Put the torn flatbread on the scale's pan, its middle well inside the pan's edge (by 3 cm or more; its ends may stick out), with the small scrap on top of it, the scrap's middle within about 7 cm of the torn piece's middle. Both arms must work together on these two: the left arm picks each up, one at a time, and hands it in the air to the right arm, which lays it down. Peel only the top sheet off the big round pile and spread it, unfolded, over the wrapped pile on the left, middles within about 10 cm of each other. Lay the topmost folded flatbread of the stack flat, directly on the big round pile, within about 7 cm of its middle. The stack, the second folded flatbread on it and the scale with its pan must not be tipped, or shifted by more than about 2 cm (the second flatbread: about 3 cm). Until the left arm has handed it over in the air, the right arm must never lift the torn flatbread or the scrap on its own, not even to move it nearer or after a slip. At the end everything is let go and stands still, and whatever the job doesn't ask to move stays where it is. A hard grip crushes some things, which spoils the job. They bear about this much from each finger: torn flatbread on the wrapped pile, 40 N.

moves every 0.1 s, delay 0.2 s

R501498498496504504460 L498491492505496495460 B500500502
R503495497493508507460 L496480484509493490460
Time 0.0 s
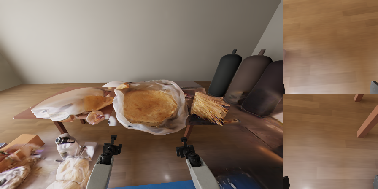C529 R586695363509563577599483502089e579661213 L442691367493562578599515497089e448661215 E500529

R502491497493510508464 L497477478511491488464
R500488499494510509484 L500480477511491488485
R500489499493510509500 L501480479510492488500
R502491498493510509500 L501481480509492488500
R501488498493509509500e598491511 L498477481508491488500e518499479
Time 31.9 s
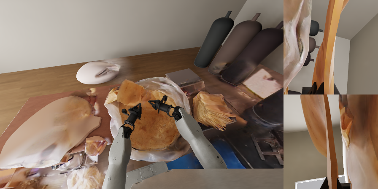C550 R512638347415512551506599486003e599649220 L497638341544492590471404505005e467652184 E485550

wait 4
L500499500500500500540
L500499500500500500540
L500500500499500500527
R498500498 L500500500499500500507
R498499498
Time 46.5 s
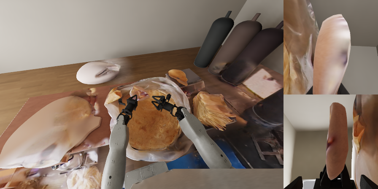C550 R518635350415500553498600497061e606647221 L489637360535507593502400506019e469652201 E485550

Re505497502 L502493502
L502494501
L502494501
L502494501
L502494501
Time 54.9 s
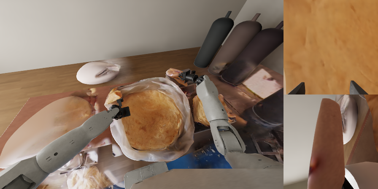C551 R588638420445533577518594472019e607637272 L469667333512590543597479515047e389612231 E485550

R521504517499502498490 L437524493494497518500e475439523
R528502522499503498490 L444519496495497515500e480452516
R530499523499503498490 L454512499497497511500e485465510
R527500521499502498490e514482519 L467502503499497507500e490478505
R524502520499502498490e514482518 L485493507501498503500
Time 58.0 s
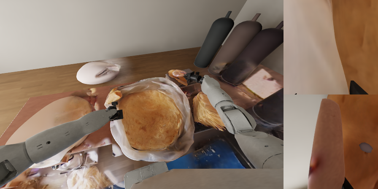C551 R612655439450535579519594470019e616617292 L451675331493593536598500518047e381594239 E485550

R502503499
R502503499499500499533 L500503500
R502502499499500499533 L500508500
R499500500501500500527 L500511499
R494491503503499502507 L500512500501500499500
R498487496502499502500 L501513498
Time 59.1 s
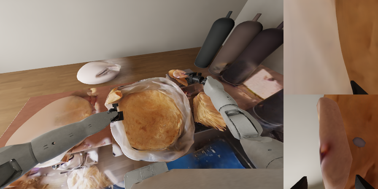C551 R616655434451537579519593469050e621620286 L451681332493593537598500518047e382596239 E485550

R504469489502499499500 L501509498
R501462494503499498500 L501503499
R500463498503499498500e499503496
R500467498506499493500e500503495
R495474497509498489500
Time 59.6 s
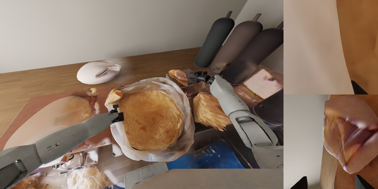C551 R622644426452539579522592468050e630621276 L451685332493593537598500519047e384599238 E485550

R495484491509495485500
R507487488510494484500
R518489484510493485460
R521491482509492485460
R521498479508491485463
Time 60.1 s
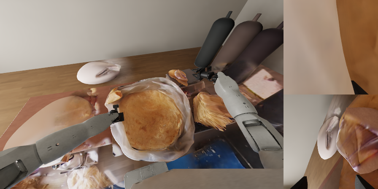C551 R624634423456536582544589485043e636620271 L452686332494593537598499518047e384599238 E485550

R520502478508490486484e535473480
R522507476506489487500e534469482
R526507476506488486500
R529505477505488486500
R526508478504488487500
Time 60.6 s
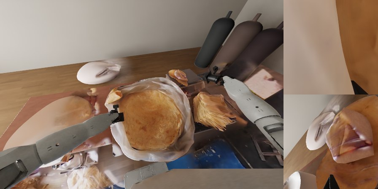C551 R633635413450535579565576507000e651610262 L452686331494593537598499518047e384599238 E485550

R524510478503488488500
R524511479503488488500
R524511479503487488500
R524510480502487488500
R524509481501487488500
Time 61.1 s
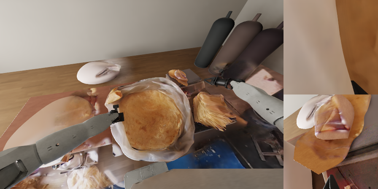C551 R645641401442542570576559528000e660598258 L452686331494593537598499518047e384599238 E485550

R522509482501486488500
R520507485502486488500
R520506486501486488500
R519506487500486489500
R517506489500487489500
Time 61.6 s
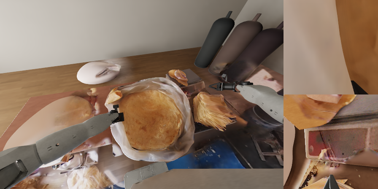C551 R656651390437555555578540548000e663591259 L452686331494593537598499518047e384599238 E485550

R515505491499487488500
R513507490498486488500
R511505494499487488500
R509505495498487488500
R505507495497487489500
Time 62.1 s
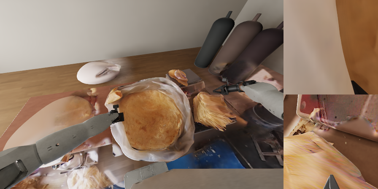C551 R666658382441571537571524566000e662589264 L452686331494593537598499518047e384599238 E485550

R503507498497487489500
R501506499496488488500
R499505501496488488500
R497504502495488488500
R495504504495489487500
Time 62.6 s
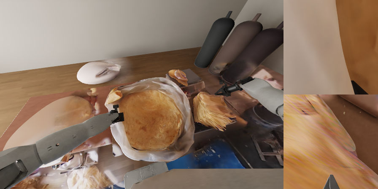C551 R672665378454587519559514580000e659589270 L452686331494593537598499518047e384599238 E485550

R493503506495489487500
R492503507495489487500
R489503509495490488500
R487503509494491488500
R487505507496494492500
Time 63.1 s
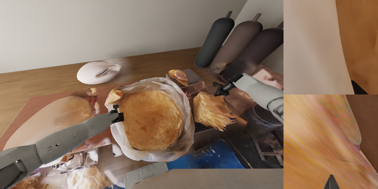C551 R673670378477597502545509589000e655589276 L452686331494593537598499518047e384599238 E485550

R487505506498496496500
R492504502499498498500
R495504500
R496505500
R497506499
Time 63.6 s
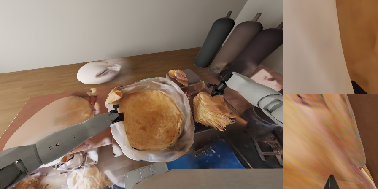C551 R669673380488599496538509592000e651591280 L452686331494593537598499518047e384599238 E485550

R496508498
R496509498
R496508498
R496507498
R496507498
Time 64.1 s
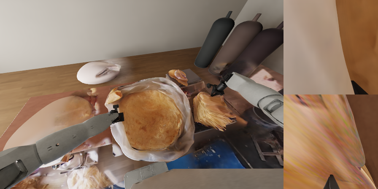C551 R669673380488599496538508592000e651591281 L452686331494593537598499518047e384599238 E485550

R496507498
R496507498
R496507498
R496507498
R496507498
R499502506
R503497513
R505501522
R501503525
R497504525
R492501518
R491502516
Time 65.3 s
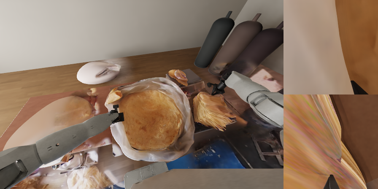C551 R674675384489599495538509592000e642593289 L452686331494593537598499518047e384599238 E485550

R495504512
R500504512e468505529
R494504513e483513518 L499502500
R493507510e494517510 L496502503
R497509505 L497501501
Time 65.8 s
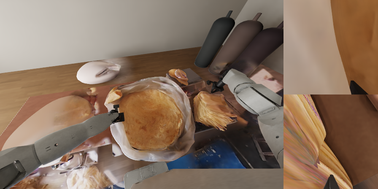C550 R673668394489599496537508593000e625586307 L452679330494593536598499519047e383594237 E485550

R497510504 Le495514497
R497508503 L501496499e496509498
R496505503 L500496501
R497502502 L499497500
R497499503 L499497499
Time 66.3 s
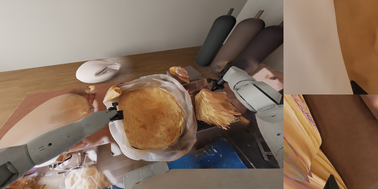C551 R674668395489599496537508592000e624586309 L452675331494593536598499519047e383594237 E485550

R497499503 L500497500
R497499503
R496500503
R497500502
hold
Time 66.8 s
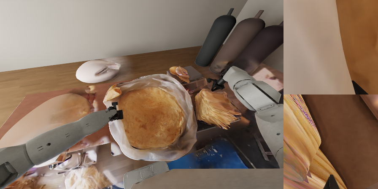C551 R673667395489599496537508592000e624585309 L452674331493593536598499519047e382594237 E485550

hold
hold
R499499496
R498498493
R496495492
R496495491 L503499498
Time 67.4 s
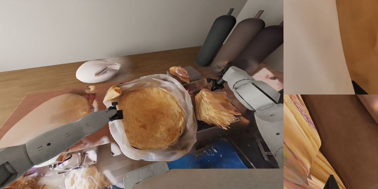C551 R673667396488599496537508592000e623585309 L451674331493593536598500519047e382594237 E485550

R494494489e541505460 L503501499
R491494491e568519438 L502504499e506492498
R494496490e587524424 L501504499e506492498
R498495488e600521417
R498498486e610522412 L500498498
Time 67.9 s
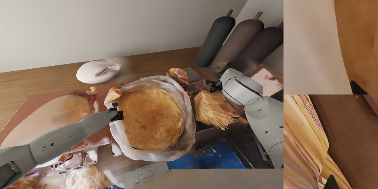C551 R668671395488599496538509592000e611585316 L449679334494593537598499519047e381596240 E485550

R502498482e609524411 L499498502
R506493474501499497500e597521415 L499501503
R506486472501499496500e585516421 L499503501
R505485468500499495500e575511427 L500504500
R504485464499499495500e566507433 L500503500
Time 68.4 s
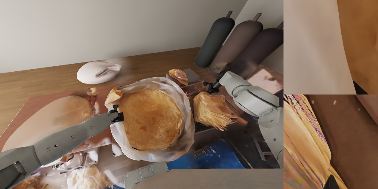C550 R666673394484599497537509592000e628588303 L450679331493593536598500519047e384595236 E485550

R501485460497499496500e559502438
R500488459497499496500e551498445
R498490463497499497500e543495452
R496492466498499498500e536492459
R497496469498499498500e528492468
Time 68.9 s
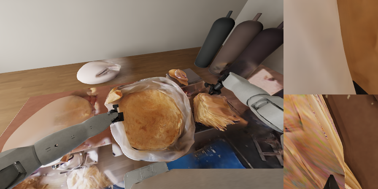C550 R665671388486599498537507593000e643591288 L450679331493593536598500519047e384595236 E485550

R498500474e520492476
R500504482497500499500
R501505489497500500500
R501503497
R504500502
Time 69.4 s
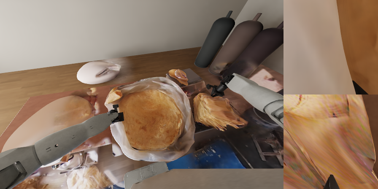C550 R664667379489599499537505593000e655587276 L450679331493593536598500519047e384595236 E485550

R506491507
R506482511
R503485510
R501492506
hold
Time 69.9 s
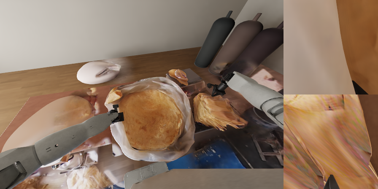C550 R666664381489599495537509593000e653587279 L450679331493593536598500519047e384595236 E485550

R501503498
R501503498
R501502498
R501502499
hold
hold
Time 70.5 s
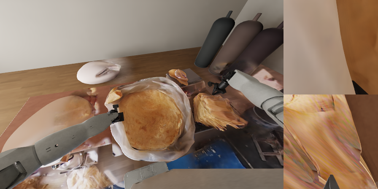C550 R667662382488599496537508593000e653587280 L450679331493593536598500519047e384595236 E485550

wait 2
R499506500
R499511499
R498513499
R497513498
R497509498
R498506498
R497502496
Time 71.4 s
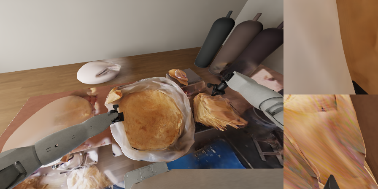C550 R666666381488599496537508593000e652588280 L450679331493593536598500519047e384595236 E485550

R496500494
R499499492
R501497493
R501497491
R499498491
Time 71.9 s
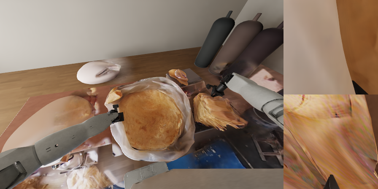C550 R664667378488599496536508593000e654588277 L450679331493593536598500519047e384595236 E485550

R499500493
R499500493
R498500493
R498500493
R499500493
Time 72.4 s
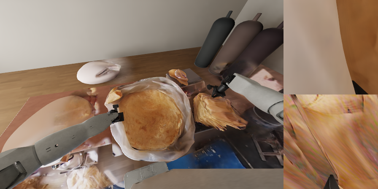C550 R664665376489599497537507593000e658585273 L450679331493593536598500519047e384595236 E485550

R498500492
R498501494
R499502496
R500502498
R500502498
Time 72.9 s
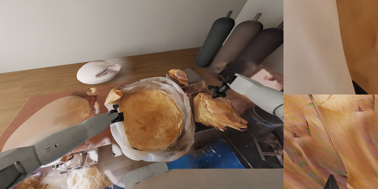C550 R663664373489599497537507593000e660583271 L450679331493593536598500519047e384595236 E485550

R499502498
R499502498
R499502498
R499502499
R499502499
R500502499
hold
R499501496
R498501493
R496502490
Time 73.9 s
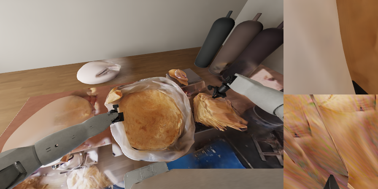C550 R663664373489599497537507593000e660583271 L450679331493593536598500519047e384595236 E485550

R496502490
R496502489
R495502487
R495502486
R495502486
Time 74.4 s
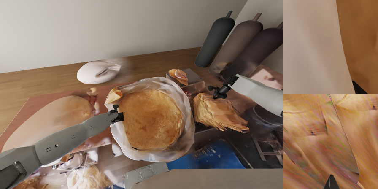C550 R662663370489599498537506593000e663579267 L450679331493593536598500519047e384595236 E485550

R497503490
R498504494
R500502501
R502500505
R501500506
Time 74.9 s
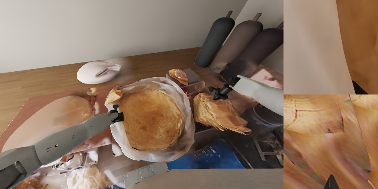C550 R661662367489599498537506593000e666576264 L450679331493593536598500519047e384595236 E485550

R503493510
R506484514
R505487512
R502492511
R501498506
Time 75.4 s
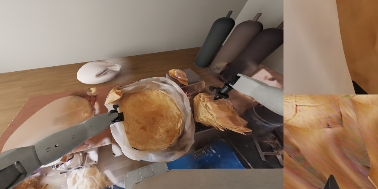C550 R662660367488599493537511592000e664578267 L450679331493593536598500519047e384595236 E485550

R501499505
R501499505
R501499505
R501500503
R500500502
hold
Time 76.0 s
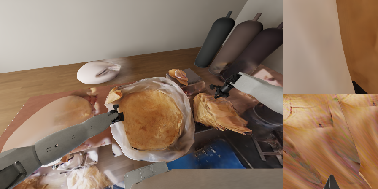C550 R663659369488599495537509592000e664577267 L450679331493593536598500519047e384595236 E485550

hold
L500503500
L500506500
L500508500
L500509499
L500508499
L500508499
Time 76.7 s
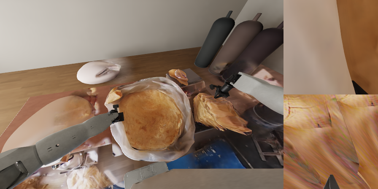C550 R663659369488599495537509592000e664577267 L450680332493593537598500519047e384595236 E485550

L500509499
L500509499
L500500500
L500500500
hold
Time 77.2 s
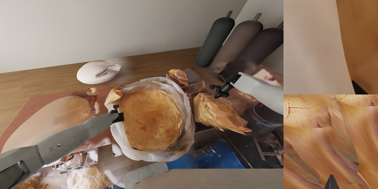C550 R663659369488599495537509592000e664577267 L450682332493593537598499519047e385596236 E485550

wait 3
L500502500500500500460
L500503500500500500460
L496503499500500501468
L502503499500501499487
L503503499500501499490
L502502499500501499490
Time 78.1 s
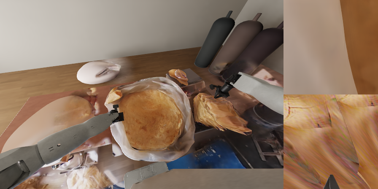C550 R663659369488599495537509592000e664577267 L450681332492593537598500520011e385596236 E485550

L502502500500500499490
L502502499
L502502499
L501502499
L501503499
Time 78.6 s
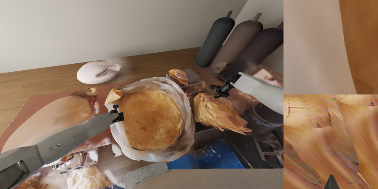C550 R663659369488599495537509592000e664577267 L450682332493593537598500520011e384596236 E485550

L500500500
hold
hold
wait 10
R501500507500506500500 L494487499503500495490
R501498514500511500500 L488474498507499490490
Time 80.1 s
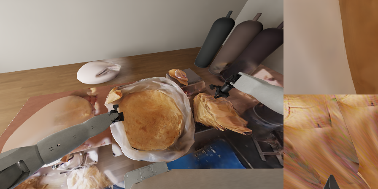C550 R663659369488599495537509592000e664578267 L450681333493593537598499520010e384595236 E485550

R500498516500511500500 L481472497507498491490
R498499518500513500500 L474471500507496493490
R498500521501516500500 L475469500508497492490
R497500517501512500500 L481475500507498493491
R497501519501513500500 L473478501506497496491
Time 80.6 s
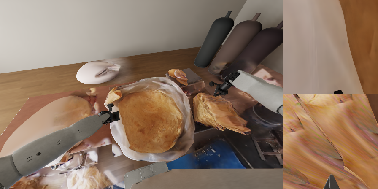C550 R664658376489599497554508584000e660581272 L447671330509589545596481518010e377590226 E485550

R501501523501517500500 L471477502506497496491
R500501527502519500500 L465478502506497498492
R498501527502518500500 L457481504506497501492
R498502527503518501500 L455488506504498504492
R499502528504519501500 L454491507503498506492
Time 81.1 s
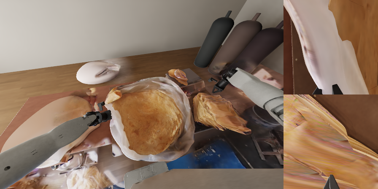C550 R665658386491600502576506565000e653587279 L437661329518583552593469517009e371582214 E485550

R500503526505519502500 L454493509503497507492
R499503526505518503500 L456493508503498507492
R498504524506517504500 L456494508503498508492e497498488
R496504524508517505500 L456494508503498507492e498499488
R493504519509515507500 L457498505503497507492
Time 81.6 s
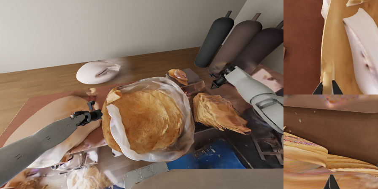C550 R667658399492599513593503537000e644591287 L419658331512583555596475516009e368577208 E485550

R492506514509514509500 L456502501501498507492
R490508505508511510500 L457499503502498507492
R486504500509510512500 L456494505502498507492
R486496494509508513500e515506471 L457493505502498507492
R492487490511509514500e517509465 L456493505502498507492
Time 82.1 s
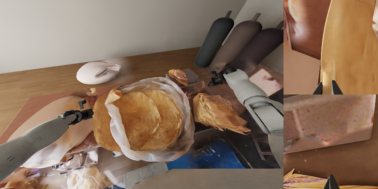C550 R663658409483592534598513514000e639597288 L401659332504582557597483517009e367576204 E485550

R490484483511508516500e516514458 L456491506503498508492
R482485477511507518500e514519452 L456491507503498508492
R475483469511506521500e515521444 L456491507503498507492
R472479462511506524500e515522437 L457491506503498507492
R477482466509505520500e515514446 L470491505502498505492
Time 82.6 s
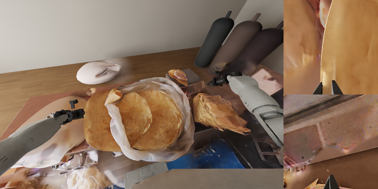C550 R659653407471582549595530507000e647601276 L383659333496581559598492517009e366574202 E485550

R477477461509505522500e515514440 L471491504502498505492
R476473455509505524500e514514435 L468491505502499506492
R479477459508504521500e514509442 L471492504502498506492
R478475454507504522540e512509438 L468492502502497506492
R478472450507505523540e510510434 L467492502501498506492
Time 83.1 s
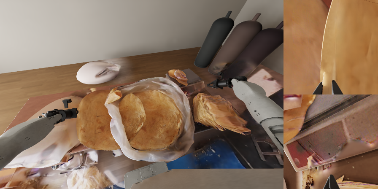C550 R653647399458570558588548506000e651606262 L370658334491580559598498517009e366573202 E485550

R481475454506504520532e510505441 L471492503501498506492
R481474450506504521512e507506438 L469491501501497506492
R482472447506504522500e504507436 L468491500501497507492
R485476452504504519500e505502443 L470491501501497506492e502501497
R485477450504504519500e502503441 L469491500501497506492e502501497
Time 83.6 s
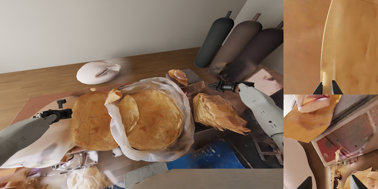C550 R647639388447555565576564507040e654609246 L359658333484580558598505519009e366572201 E485550

R486476449504504519500e499503441 L467495496500496507492
R489482457503503515500e501498450 L473500494499497506492
R491484456502504515500e499497450 L471495495500497507492
R492484457501504514500e496497451 L467494494499496508492
R493489466501503511500e499493461 L471493495499496507492
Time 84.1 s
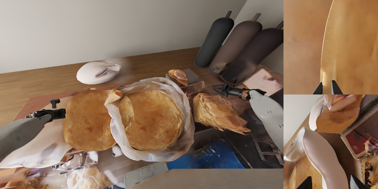C550 R643628373440537571560580509041e656611228 L347657332477579557597512523009e366573201 E485550

R494492467501503510500e497493463 L468493494499495507492
R495491466500503510500 L465492493499495508492
R497490474501503508500 L469491495499496508492
R497495474500503508500e498487469 L470491494499495508492
R497491469501504510500e498484463 L467492492498494508492
